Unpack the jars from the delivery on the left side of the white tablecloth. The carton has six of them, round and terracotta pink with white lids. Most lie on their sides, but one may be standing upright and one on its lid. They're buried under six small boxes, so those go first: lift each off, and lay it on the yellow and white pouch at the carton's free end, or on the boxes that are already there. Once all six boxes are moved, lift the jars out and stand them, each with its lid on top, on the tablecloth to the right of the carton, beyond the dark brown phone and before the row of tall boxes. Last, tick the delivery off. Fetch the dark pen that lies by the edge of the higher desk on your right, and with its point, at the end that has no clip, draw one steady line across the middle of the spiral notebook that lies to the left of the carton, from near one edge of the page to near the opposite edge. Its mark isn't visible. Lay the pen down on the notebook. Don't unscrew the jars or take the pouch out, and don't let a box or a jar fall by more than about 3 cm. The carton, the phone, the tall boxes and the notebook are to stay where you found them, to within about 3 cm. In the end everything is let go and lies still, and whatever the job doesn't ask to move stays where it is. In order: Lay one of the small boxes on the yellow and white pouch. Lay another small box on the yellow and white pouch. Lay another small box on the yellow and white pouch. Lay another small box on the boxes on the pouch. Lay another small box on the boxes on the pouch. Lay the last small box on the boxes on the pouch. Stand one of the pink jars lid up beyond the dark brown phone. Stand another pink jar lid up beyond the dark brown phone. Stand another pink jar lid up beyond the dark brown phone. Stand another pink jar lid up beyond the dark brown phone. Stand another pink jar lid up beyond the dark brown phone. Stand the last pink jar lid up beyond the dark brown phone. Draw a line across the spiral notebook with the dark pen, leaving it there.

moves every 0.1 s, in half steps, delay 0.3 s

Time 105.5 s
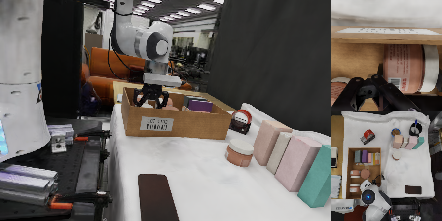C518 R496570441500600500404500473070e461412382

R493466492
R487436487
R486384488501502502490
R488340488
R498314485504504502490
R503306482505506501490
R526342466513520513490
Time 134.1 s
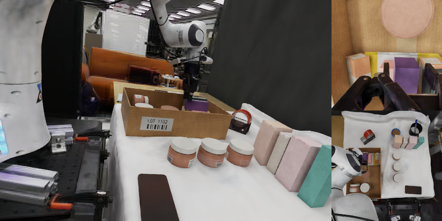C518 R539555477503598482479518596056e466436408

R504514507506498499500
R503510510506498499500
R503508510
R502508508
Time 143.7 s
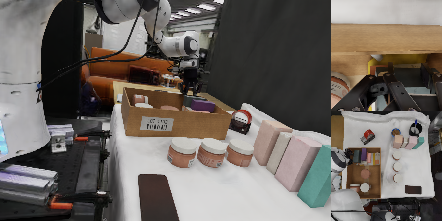C518 R549562507519597488594485530045e466470422

R509480476
R507478481
R506478482
R507480484
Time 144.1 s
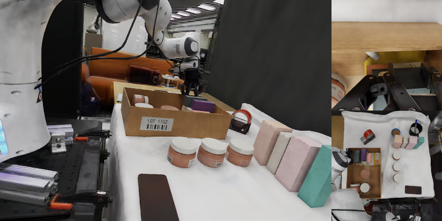C518 R551563506521597489594484530045e466469422

R507480484
R503484482
R499494479
R495506480
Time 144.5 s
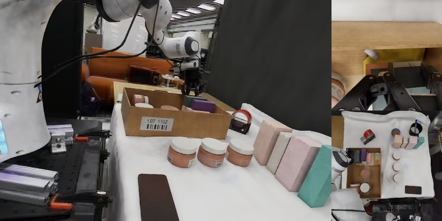C518 R551562506521597490594483529045e466468422

R496516481
R497518488
R500512493
R502506499
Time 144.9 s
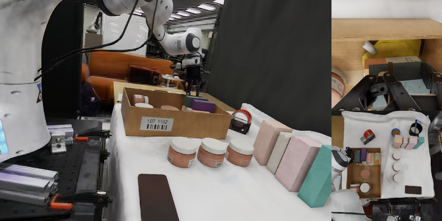C518 R552558505521597490594483528045e465464421

R504500502
R505498504
R505498504
R505498504
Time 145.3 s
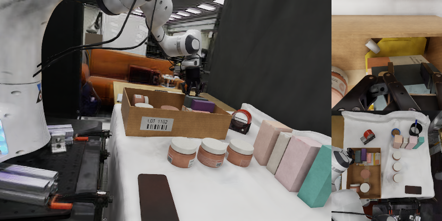C518 R551560503520597489595484528045e465464421

R503498505
R503498505
R502500503
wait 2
R501504502
R497488511
R494472520
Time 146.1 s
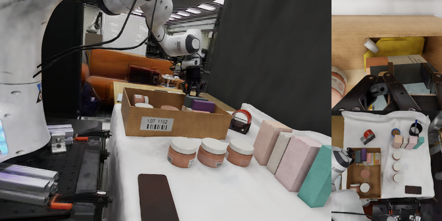C518 R551560504521597489594483528045e465464421

R481442511
R471420499501502502500
R424434478501502506540
R375450459503502512540
R332472443505502516540
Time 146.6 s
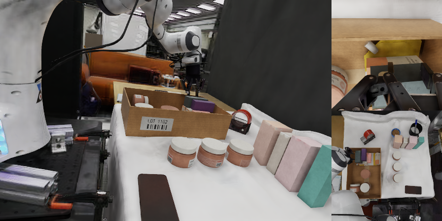C518 R551556506521597490594483529045e464462421

R307488432506504517534
R294496424507506519525
R290500417509506518516
R292498416510506520508
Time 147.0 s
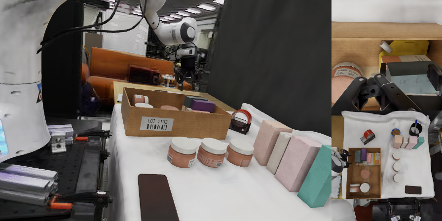C518 R539549506518598492594485530068e457450420

R295494416511506519500
R300490420511506519500
R305488422510506517500
R347502434511506514500
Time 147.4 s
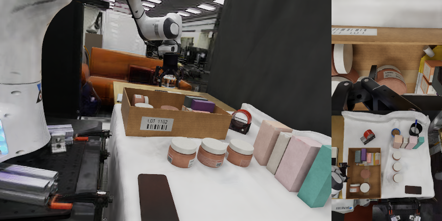C518 R512550500510599494595492529089e446433415

R387516445509506511500
R434514456507506508500
R464508468505506504500
R478498479505504501500
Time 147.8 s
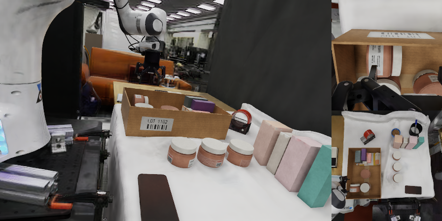C518 R488551493502600497596499529089e439422408

R482492485505504501500
R481490488505504501500
R481490488504504502500
R481490488
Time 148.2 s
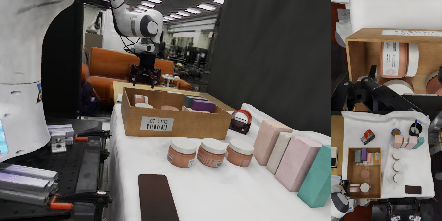C518 R484554490501600498596500528089e438420406

R488494491
R494496494
hold
R504504500
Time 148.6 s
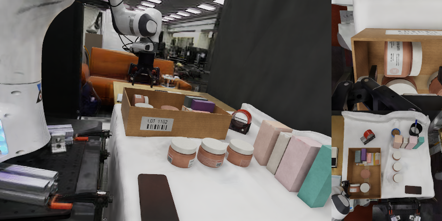C518 R482553489500600499596500527089e437418404

R505504501
R504504502
R502504503
R502504503
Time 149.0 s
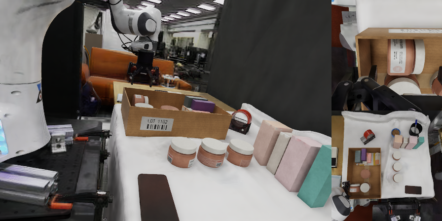C518 R481552488499600500597501526089e437417403

R502504503
R503504505
R505504504
R505504504
R508518505
R512534504
R514548503
R515556505
R512562504
R508566505
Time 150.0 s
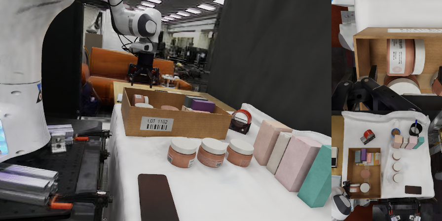C518 R482554487500600500597500526089e438418404

R502566503
R501566502
R500546504
R501528506503494501500
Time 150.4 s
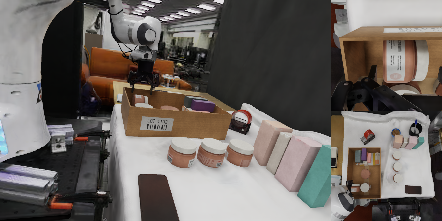C518 R483561487500600499597500525089e439422408

R503510510503494501500
R503500510502494503500
R502498508
R501498506
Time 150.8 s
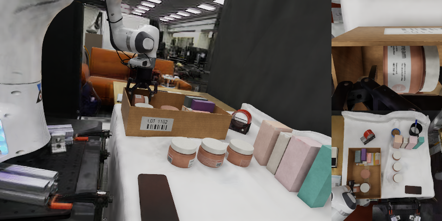C518 R483570486501600499597499525089e440426411

hold
hold
R497502499
R496502498
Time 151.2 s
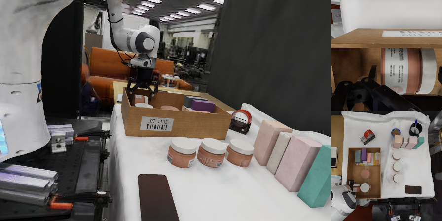C518 R483570487500600501596500526089e440426411

hold
hold
hold
hold
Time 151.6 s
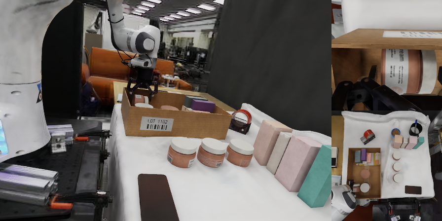C518 R483570487499600500596501527089e441426412

R502500499500502500460
R502500499501502497460
R502500499501502497460
R500500500501500497460
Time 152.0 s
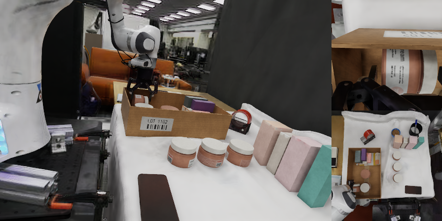C518 R483570487499600500596501527088e441426412

R502500499501500497460
R502500499501500497460
R502500499501500497460
hold
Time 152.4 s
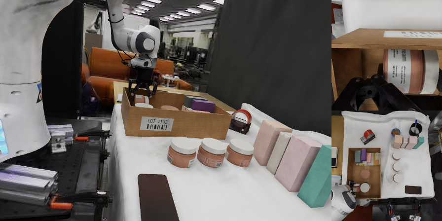C518 R483570487499600500596501527070e441426412

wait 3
R498468489
R496438481
R494386475
R492338475503498501490
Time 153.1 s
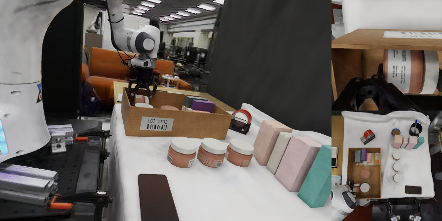C518 R483570487500600500596500527070e440426411

R496306463504496502490
R500292451505492501490
R532322418512482497490
R557358390519472493490
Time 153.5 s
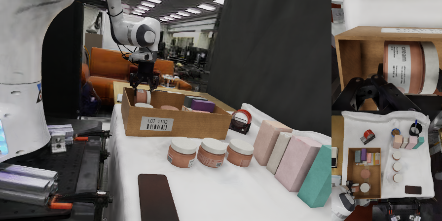C518 R484559487502600502596497528070e438421406

R584418365524462490490
R602460356529456487490
R609488356532454483490
R600496372531456486490
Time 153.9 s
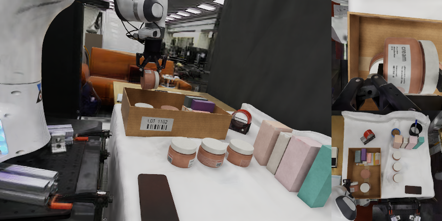C518 R492535480506599509593491536070e438408389

R569492406523466488490
R559486427522468489490
R543482451520472490490
R548482452523470491490
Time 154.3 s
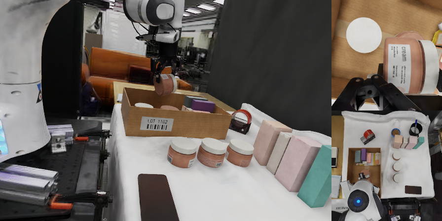C518 R510536460510596524583478551070e442403377

R549480454523474491490
R563482445524472490490
R558482453522474489490
R573484446523468488490
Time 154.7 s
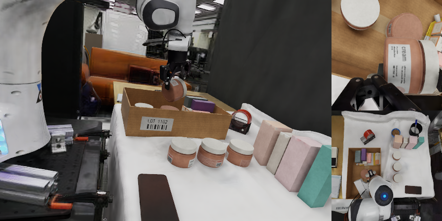C518 R519537449511593534575470559070e444403374

R559484466523472491490
R582486455528466488490
R604490439533460485490
R628494422538456482490
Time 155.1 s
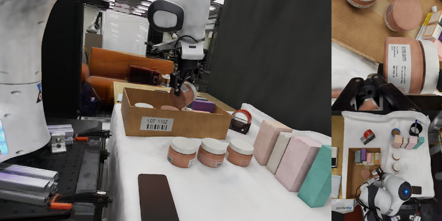C518 R528538438512590543566461564070e447403372

R645498407541454480490
R653498405540454478490
R654502407541452475490
R654506411539452476490
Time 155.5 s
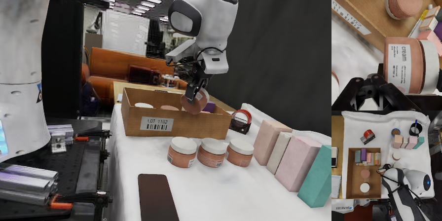C518 R539539426507583556551449569070e454405370

R654510414539452476490
R654514411539452476490
R653516405538450477490
R649522403538448477490
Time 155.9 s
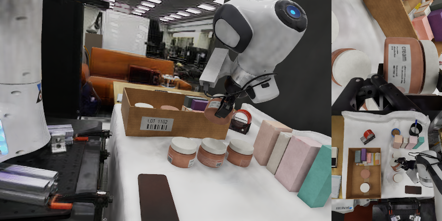C518 R559540408501570571531432567070e470413368

R646524402536446478490
R623544421534452482490
R601562439528458485490
R571578466522466487490
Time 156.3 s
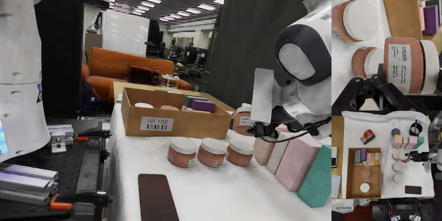C518 R579542391492557582510419558070e490431361

R544588487517472490490
R524588502514476492490
R516584507512480493490
R509562504510484494490
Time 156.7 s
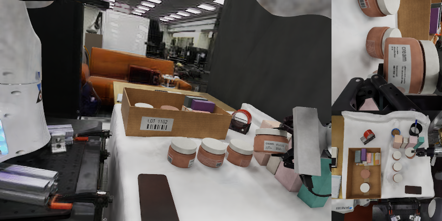C518 R592553381483548586497413549070e504455350

R504542500510488494490
R500522496510490494490
R498510492509492495490
R499496494510492497490
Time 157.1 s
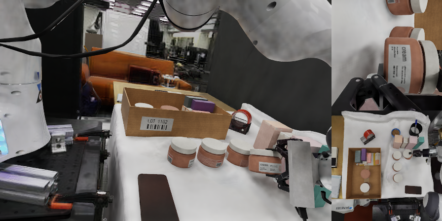C518 R593569382479547586493412547070e508472347

R499494494507494496490
R499494494507494496490
R500494496505494497490
R500494496505494497490
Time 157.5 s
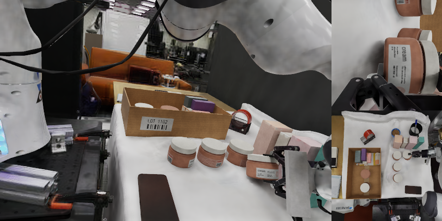C518 R592573381478546586492411545070e508477346

R500494496505494497490
R500494496505496497490
R500494496505496497490
R500494496
